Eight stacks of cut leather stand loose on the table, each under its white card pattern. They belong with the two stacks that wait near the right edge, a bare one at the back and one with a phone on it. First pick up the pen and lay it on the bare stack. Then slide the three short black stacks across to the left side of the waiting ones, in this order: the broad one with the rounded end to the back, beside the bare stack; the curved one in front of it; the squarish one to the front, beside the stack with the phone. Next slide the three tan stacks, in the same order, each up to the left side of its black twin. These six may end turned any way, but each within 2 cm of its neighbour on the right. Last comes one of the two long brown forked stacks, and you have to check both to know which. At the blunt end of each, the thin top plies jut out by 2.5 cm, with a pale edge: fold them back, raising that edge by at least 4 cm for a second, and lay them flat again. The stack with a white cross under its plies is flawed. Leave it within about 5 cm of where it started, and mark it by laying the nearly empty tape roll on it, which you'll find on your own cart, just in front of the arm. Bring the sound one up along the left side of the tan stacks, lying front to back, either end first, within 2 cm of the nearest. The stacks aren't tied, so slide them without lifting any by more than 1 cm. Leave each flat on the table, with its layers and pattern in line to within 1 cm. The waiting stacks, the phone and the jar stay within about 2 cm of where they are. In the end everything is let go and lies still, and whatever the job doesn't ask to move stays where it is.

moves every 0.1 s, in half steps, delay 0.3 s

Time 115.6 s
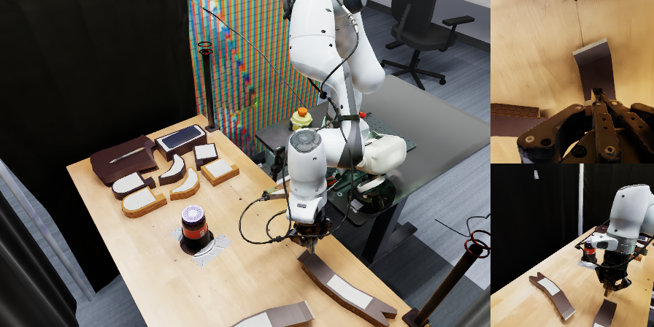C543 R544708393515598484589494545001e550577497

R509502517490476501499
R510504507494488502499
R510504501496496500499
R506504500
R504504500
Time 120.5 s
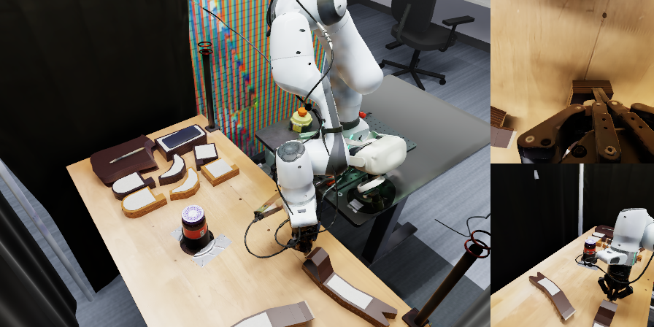C543 R546722396520596479569501572001e540585497

R512476507
R505484510
R505486512
R505486512
R505486512
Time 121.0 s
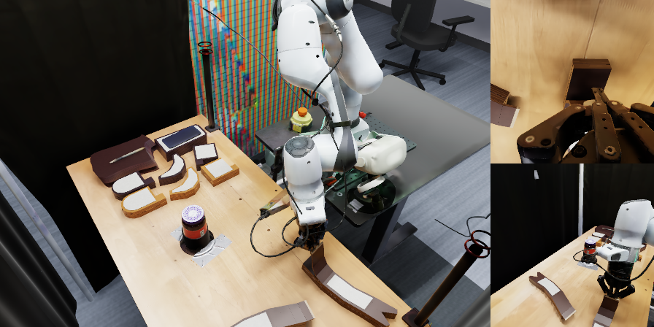C543 R549716394520596479569502572001e543582497

R503486510
R501490510
R501496510
R501500508
R502504506
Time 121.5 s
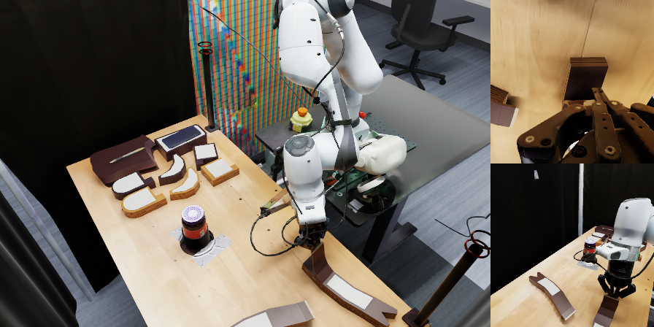C543 R549715394521596480570500571001e544581498

hold
hold
hold
R500500496
R500500496
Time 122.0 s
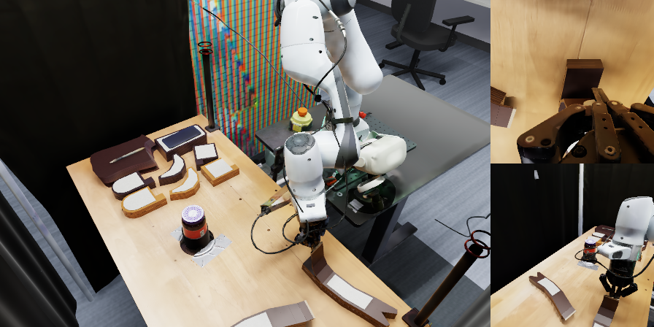C543 R549714396520596481569499572001e545580499

R500500496
R500500496
R500500496
R500500496
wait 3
R491510507
R485516515
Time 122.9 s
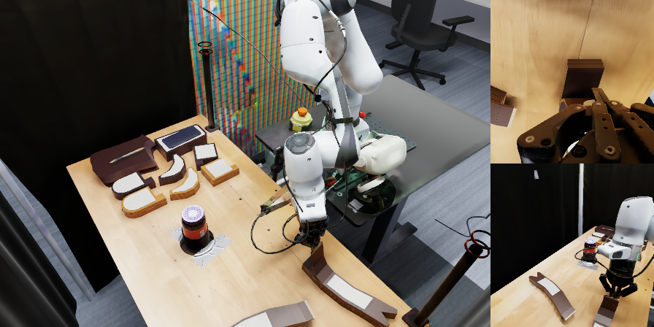C543 R549714395520596481569500572001e545580499

R472534526
R464548534
R464562536
R466572532
R466562532
R464552532
R468510528
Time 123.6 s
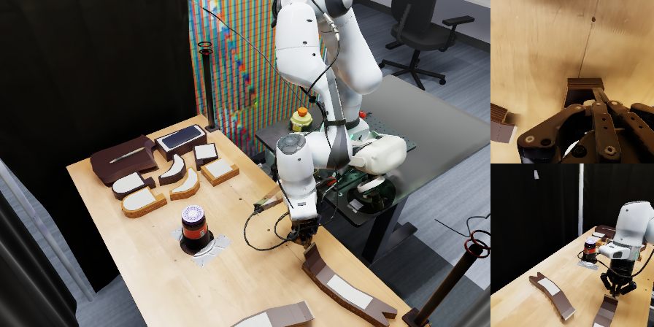C543 R544719400520596480570500571001e542581500

R470472524
R476438528502502500499
R481416537508508499499
R479418573522530495514
R477428603535550492505
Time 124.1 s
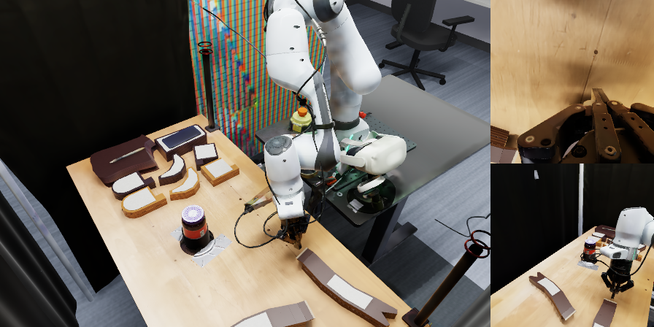C543 R538723405522595479571500571001e539583502

R475446639551576491510
R473456661561596490500
R470462674567608494513
R470460678570614499507
R473462687572616503511
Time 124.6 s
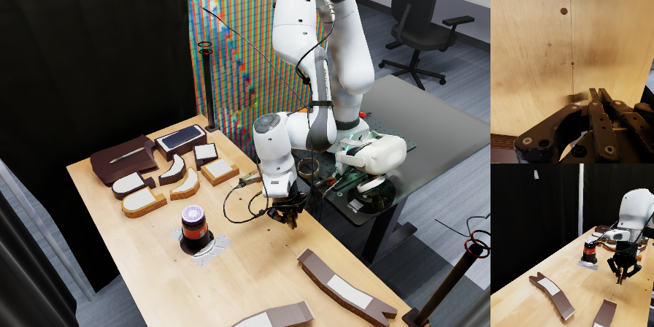C543 R534711417526596485586484549010e548574511

R477462693572616507506
R491470700568608507508
R504478707564600506500
R524490706556584504500
R540498703550574501500
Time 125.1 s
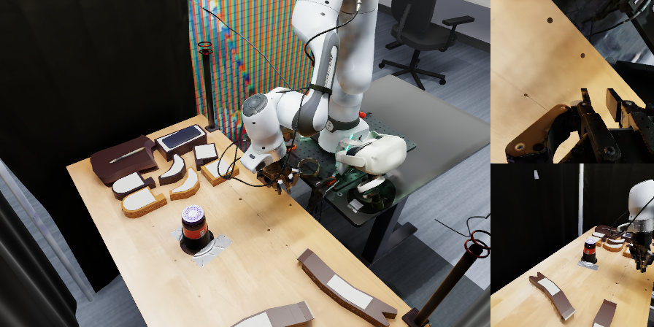C543 R530706447529595506593473475026e568565512

R551504690544560501500
R554506676540552499500
R548504648534544500500
R540502625528536500500
R528496590522528499500
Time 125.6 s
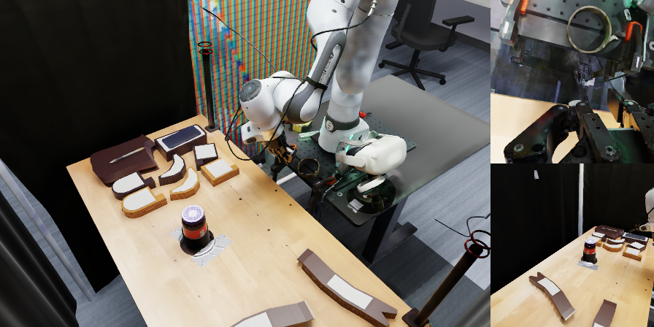C543 R535707482537591519569487429029e585562511

R520492565518520499500
R509490541514514501500
R504488524510510501500
R501488516508506501500
R499488514508506501500
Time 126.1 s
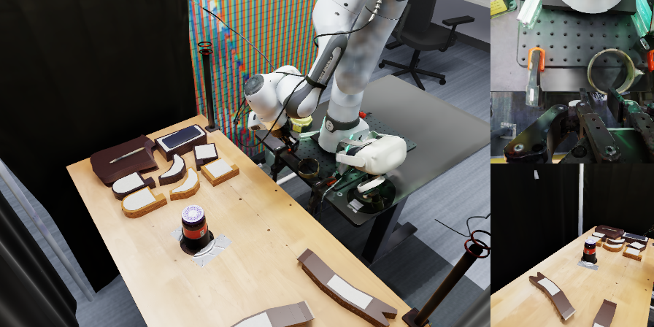C543 R542709501542588523556495417029e591562511

R499488512508506501500
R501488512508506501500
R499490510506504500500
R499492508
R498496504
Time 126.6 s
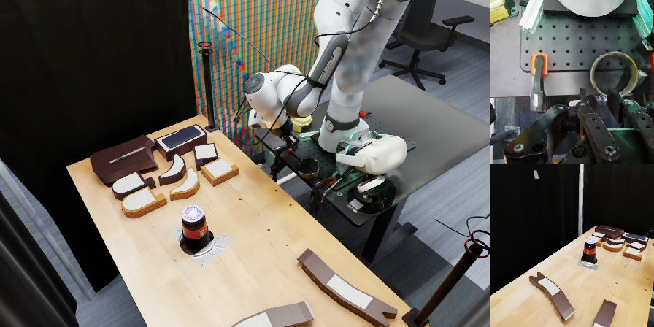C543 R542709502542588523554497416029e593562510

hold
hold
hold
hold
hold
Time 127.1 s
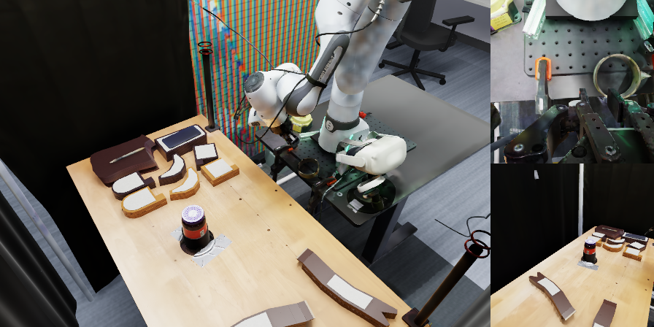C543 R542708504542587525552499415029e594562510

hold
hold
hold
R508514499
R516526499
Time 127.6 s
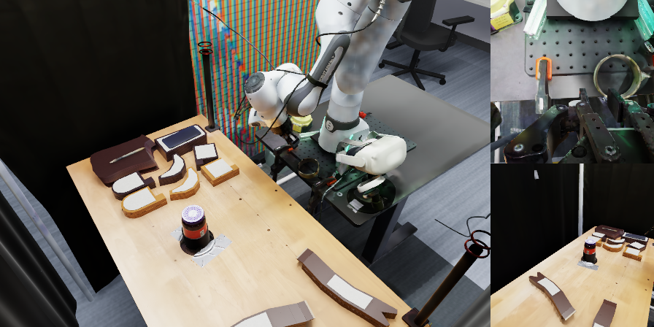C543 R542708504542587525553500415029e593562510

R534558502
R550586505498500502500
R556600508
R556600506496498502500
R544586505
R534574502
R524560500494502500500
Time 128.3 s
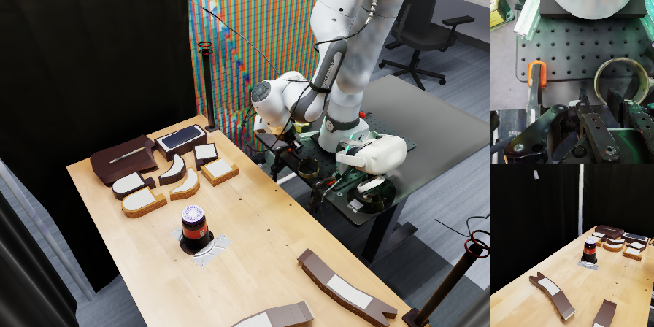C543 R548717505541587526553500415029e586562512

R520550495494504500500
R516536493494504500500
R511524493494504500500
R506514494494504500500
R502508496
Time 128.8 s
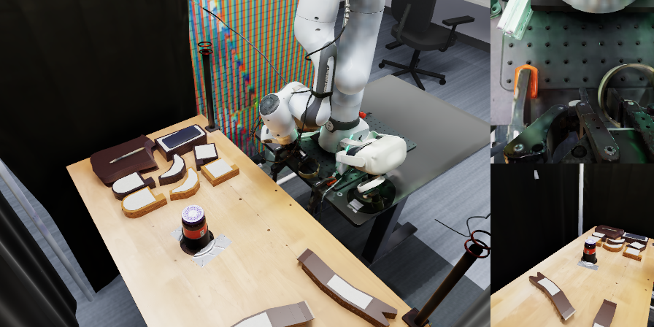C543 R553728507540588527554501416029e569564517

R498506498
R498506498
R500506498
R504504500
R504502500
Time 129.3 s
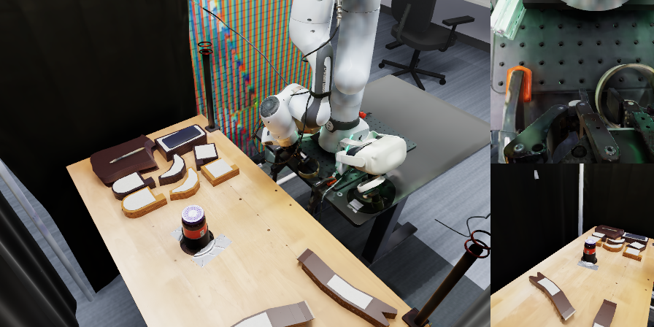C543 R554730506541588525553500415029e565565519

R504500500
hold
hold
hold
R500498502500498500471
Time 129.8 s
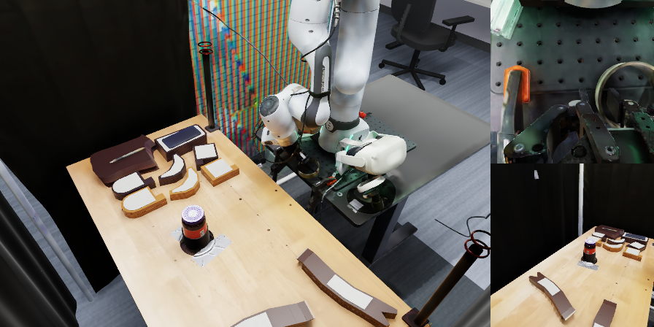C543 R554730506541588524552499415029e564565519

R498498502500498500471
R498498502500500500474
R498498502502500500484
R498498502502500500494
R498498502502500500495
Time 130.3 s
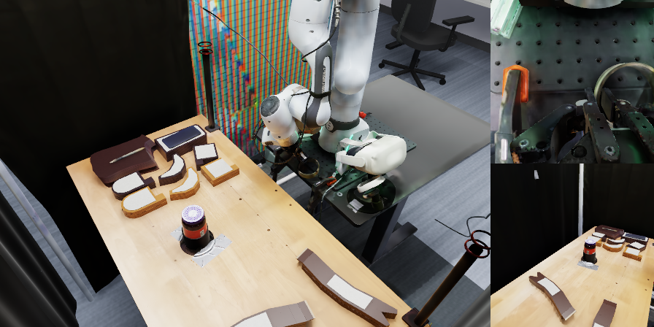C543 R554730506541588524553498415011e564565519

R498498502502500500495
R498498502502500500495
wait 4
R496484500
R492468497
R481436479500502502495
R468406464500504504495
R447400426501510510496
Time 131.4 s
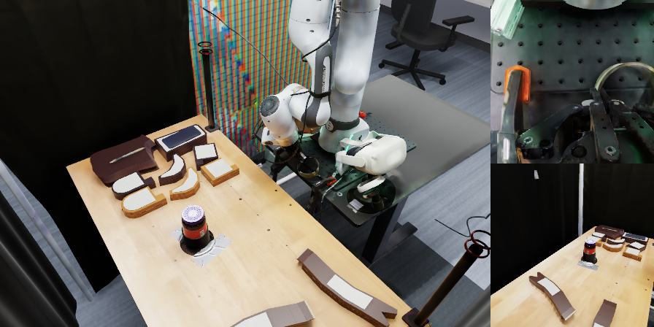C543 R554730506541588524553499415005e566565518

R433404393501514516495
R425416359499522516495
R427426337499532514496
R432440319497538510495
R435452307494542506495
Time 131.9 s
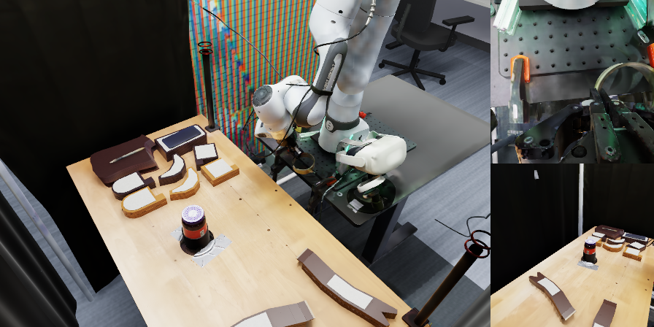C543 R546716496540589523548502412005e585562511

R443468298494542504495
R448482294494542500495
R456498289492542497495
R461510281490542495495
R463522277490544495496
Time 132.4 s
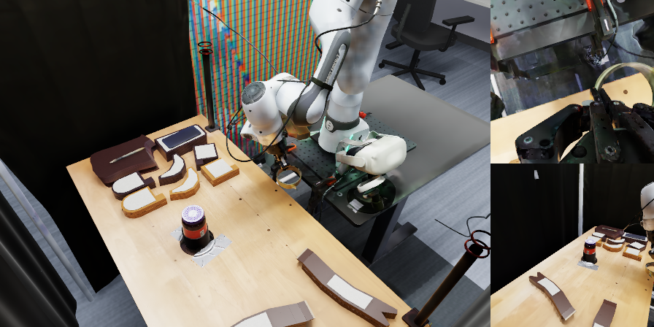C543 R531703466531594517529508405005e581563511

R461530277490544493495
R461534279490544493495
R459536281492542493496
R456538283494542494496
R456538283496542496496
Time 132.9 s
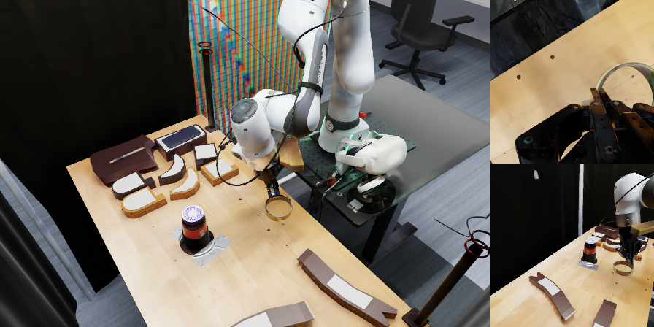C543 R523701430529596507506505400005e555570510

R456540285496542496496
R456540287498540494495
R456540297498538494496
R455542303500538494496
R459542329500532494496
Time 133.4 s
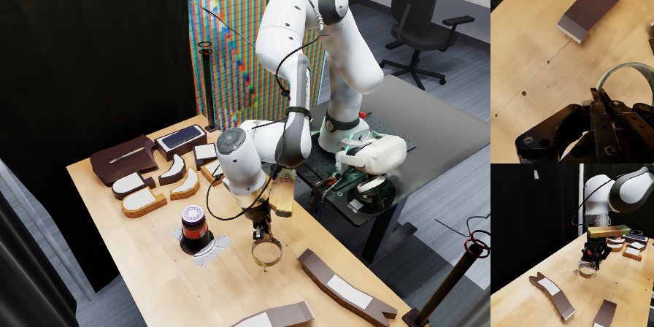C543 R516702393527596495481500402005e540586495

R464544351500528494496
R471542388500522494496
R478540416500516496496
R486536447500512496496
R492532467502508496496
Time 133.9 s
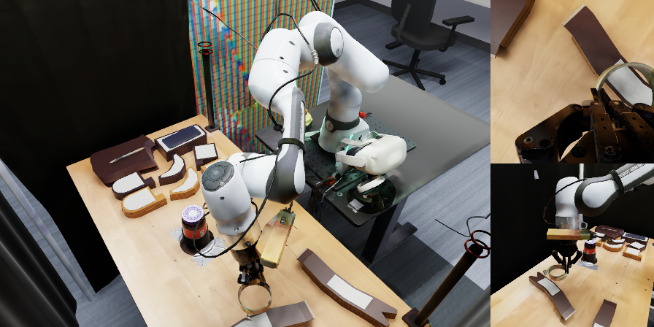C543 R509703363526596488463499407005e537605477

R497528482502506498496
R499526488
R503526490
R505528490
R505526490
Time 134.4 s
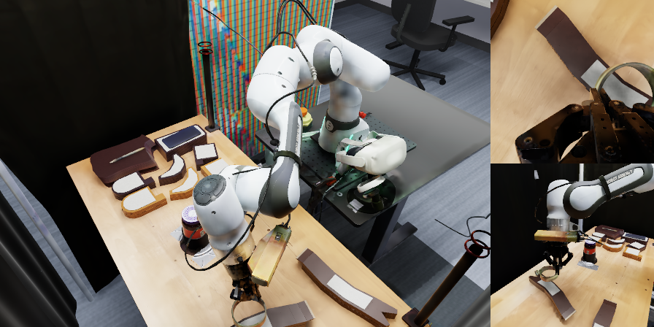C543 R507705356527595486458498409005e537614471

R505520492
R500510496
hold
R496494502
R498492502
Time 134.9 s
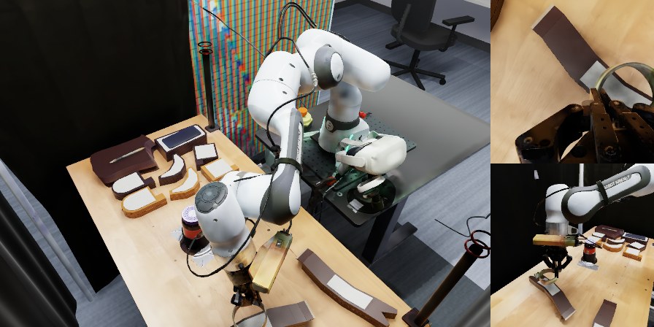C543 R507709355527595487457500410005e538617470

R502494504
R504498504
R504498504
R504498504
R504498504
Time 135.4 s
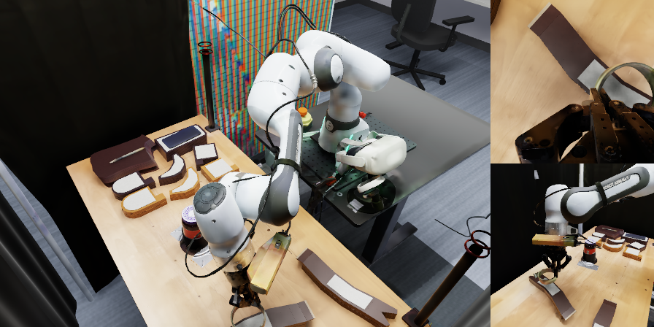C543 R507708354527595487457499410005e538618469

R504498504
R504498504
R504514504
R506530504
R504548502
R500560500
R496560494
R495556490
R493538487
R493524485
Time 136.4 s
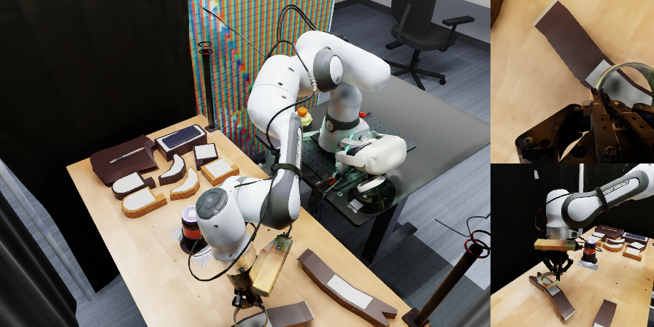C543 R508713356527595489457502410005e538618469

R493512484494498502496
R493508484494498502496
R493508484494498502496
R495508486
R495508490
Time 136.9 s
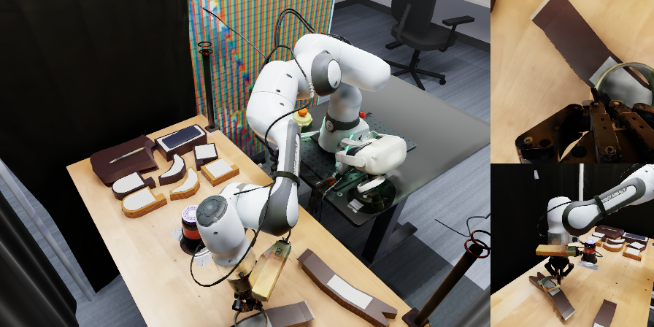C543 R508718357528595489456502410005e537621469

R497506492
R498502494
hold
hold
hold
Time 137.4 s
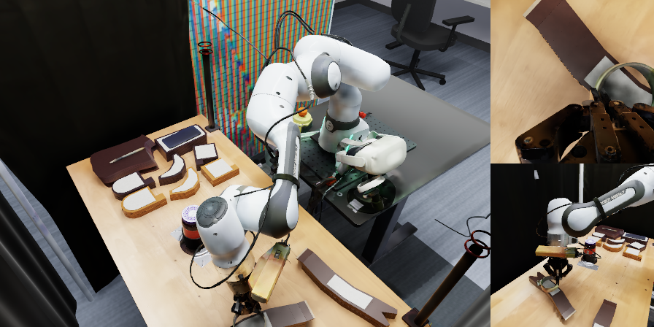C543 R507720355527595487457500410005e537622468

hold
hold
hold
R500500502502500500520
R500500502502500500520
